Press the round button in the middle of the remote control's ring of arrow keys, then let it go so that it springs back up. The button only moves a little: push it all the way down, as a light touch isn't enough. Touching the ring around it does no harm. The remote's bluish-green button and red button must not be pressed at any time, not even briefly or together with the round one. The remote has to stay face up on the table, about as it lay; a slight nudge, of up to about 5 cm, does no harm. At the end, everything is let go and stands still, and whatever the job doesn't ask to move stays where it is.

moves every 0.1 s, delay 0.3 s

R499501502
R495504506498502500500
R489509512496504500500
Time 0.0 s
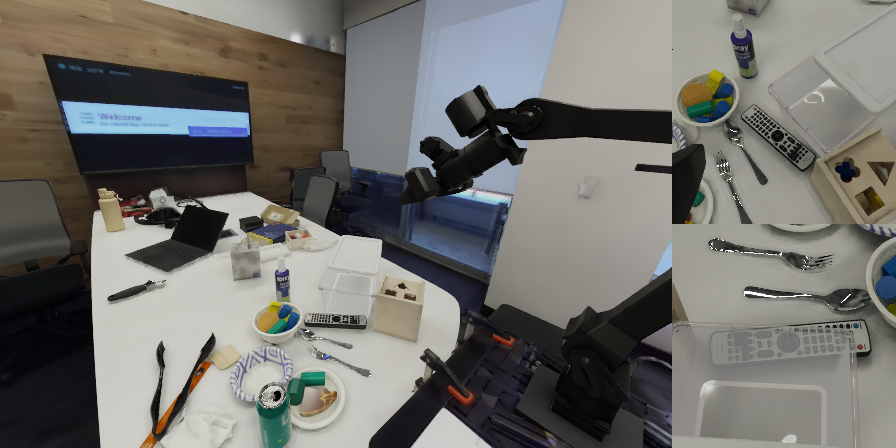C520 R546535394450564558576500565086

R483513518495505499500
R478519523494506499500
R473526527493508499500
R469533530493510498500
R467539531493511498500
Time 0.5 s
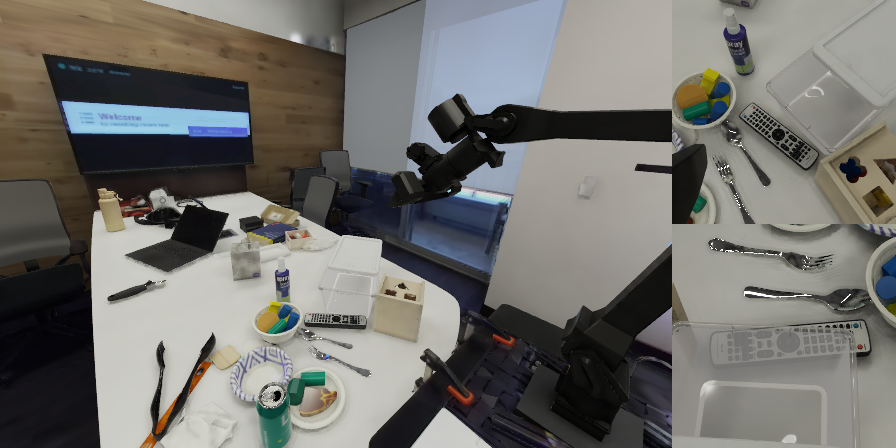C520 R541540399453568557579503561086

R465547530493511498500
R465555529493512498500
R465561527493513497500
R466566524494513497500
R469571520495513497500
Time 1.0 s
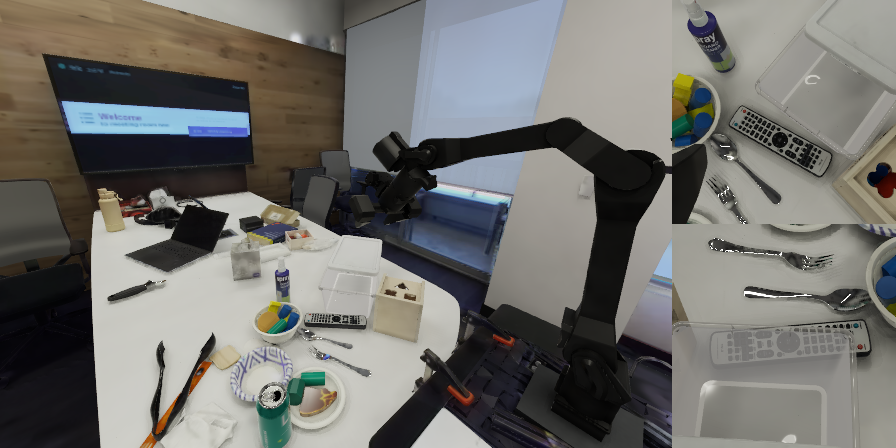C520 R524564415468577555590506543086

R473574515495513496500
R477574510496512496500
R482572506497511497500
R487568502499510497500
R491563500499509497500
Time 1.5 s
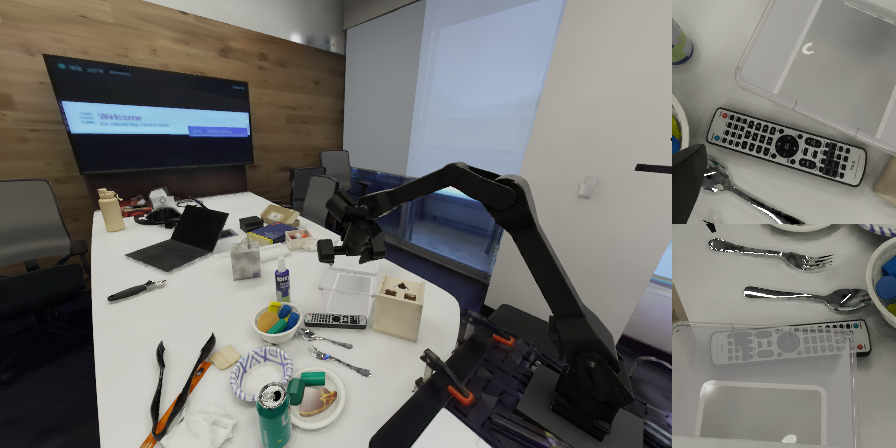C520 R512597423485583553597503523086

R494555498499508497500
R496544497500506498500
R498531497501504499500
R499518499
R499506500
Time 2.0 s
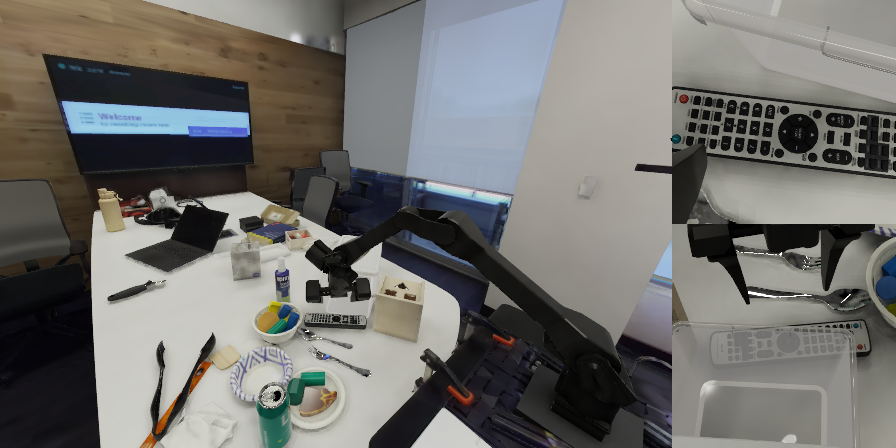C520 R508629423498585553600497508086

hold
hold
hold
hold
hold
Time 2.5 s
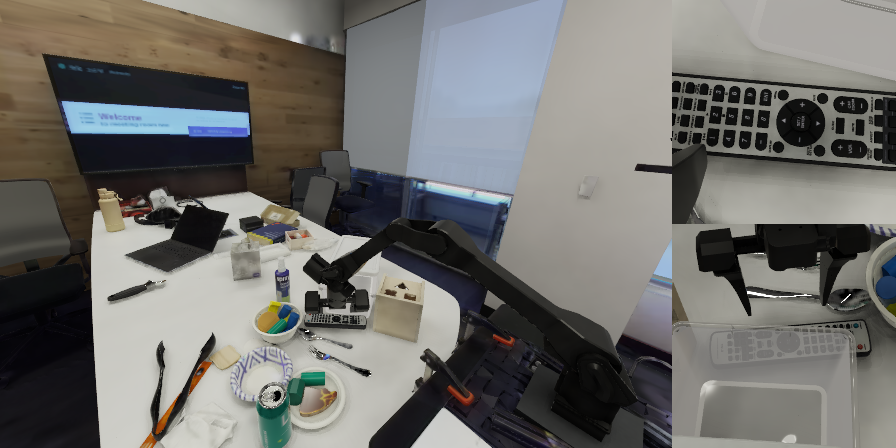C520 R508635422500585553600497505086

R499503503500500500460
R500506508500500500460
R500508509500500500460
R501509509500500500460
R499510507499500500471
R499510507499500500484
R500510507
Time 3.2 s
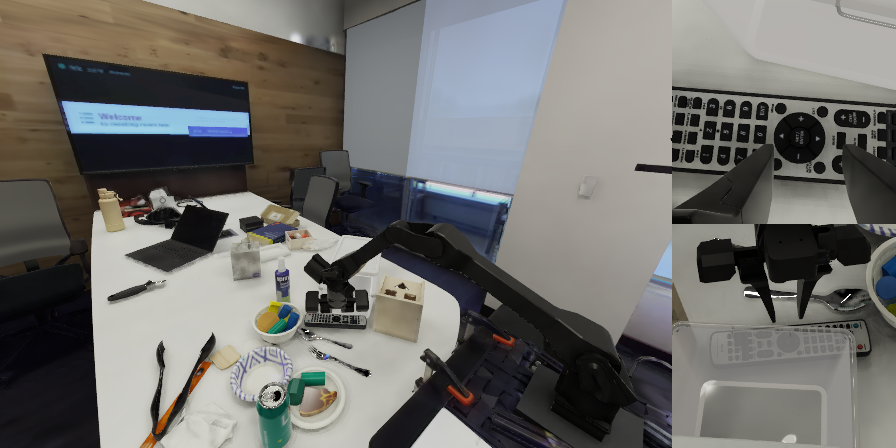C520 R508637425500584554600497504022

R500510507
R499511505
R499512504
R500511501
R501509499
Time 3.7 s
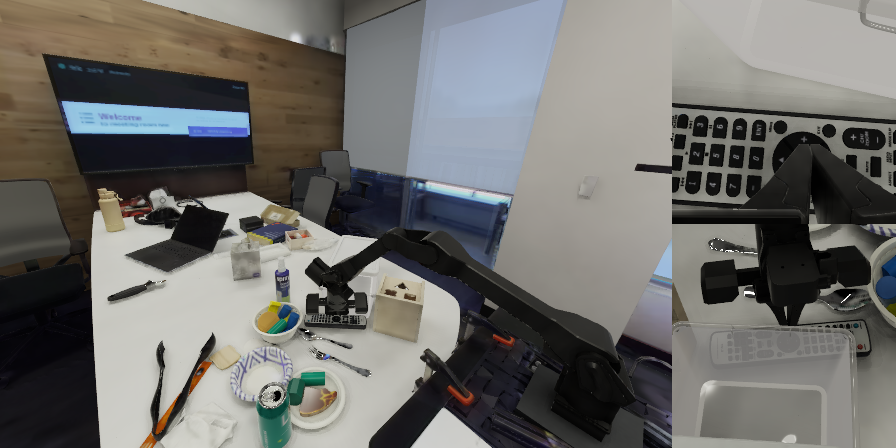C520 R508642428501585553600497504000

R503508498
R503507498
R502506498
R502506498
R502505498
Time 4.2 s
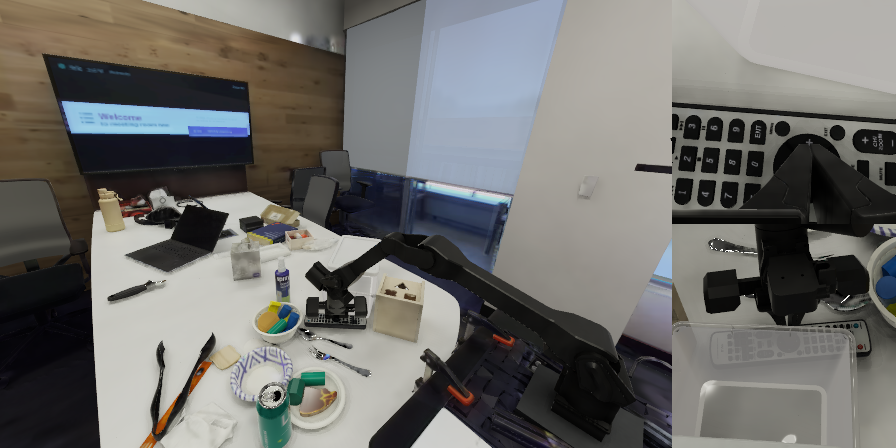C520 R508646429500584554600498504000

R502505498
R500500500
R499495502
R499491501
R500489499
R500488497500500500540
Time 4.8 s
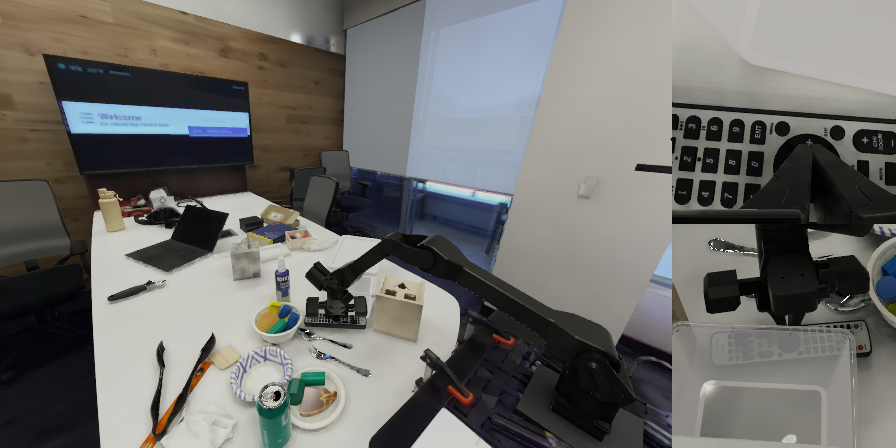C520 R508646429500584554600497504000

R501488494500500500540
R501489492500500500540
R501488492500500500540
R501488493500500500538
R501488493500500500526
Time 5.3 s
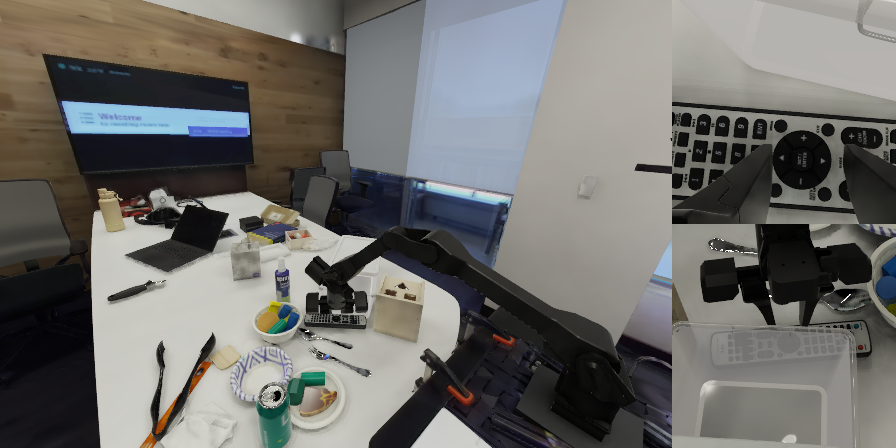C520 R508640427500585553600497505048

R501488493500500500505
R501488493
R501493495
R500498498
hold
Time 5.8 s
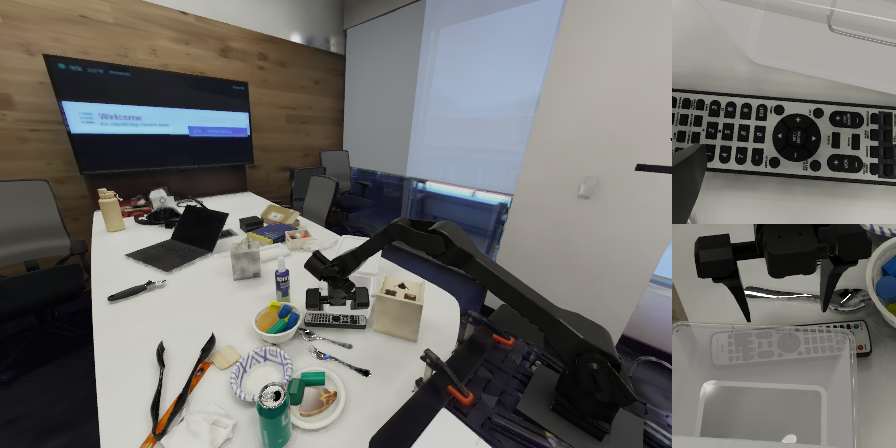C520 R508633424500585553600497505086

hold
hold
hold
hold
hold
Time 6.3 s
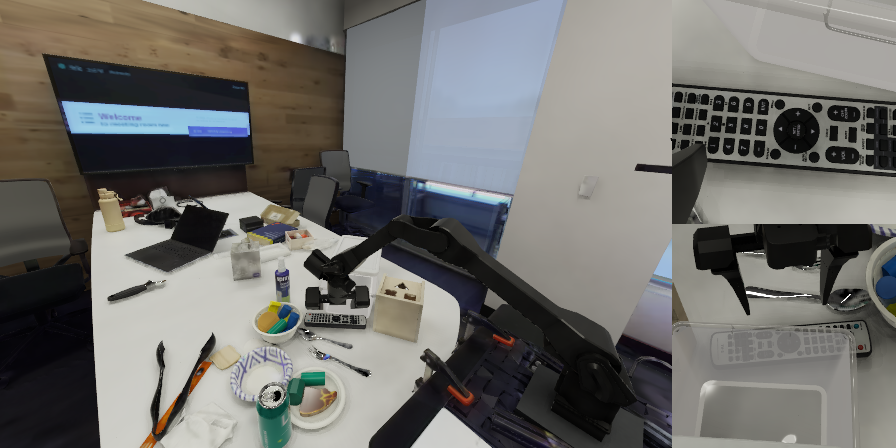C520 R508633423500585553600497505086

hold
hold
hold
hold
hold
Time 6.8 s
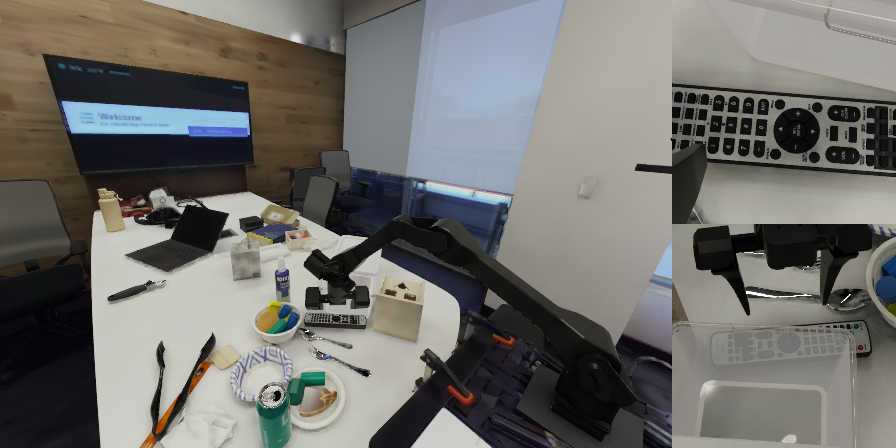C520 R508633423500585553600497505086

hold
hold
hold
hold
hold
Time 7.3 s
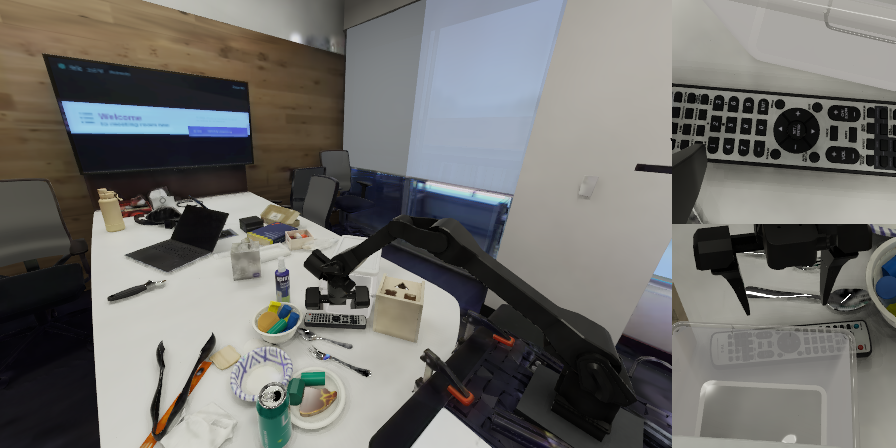C520 R508633423500585553600497505086

done
